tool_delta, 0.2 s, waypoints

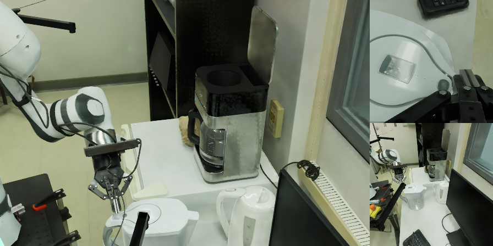R -186 854 919, 25 71 -66, -93 -1 -36, 0. Camera 1005, 0 53 85, 100 0 0

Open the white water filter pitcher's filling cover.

R499499501500500500500
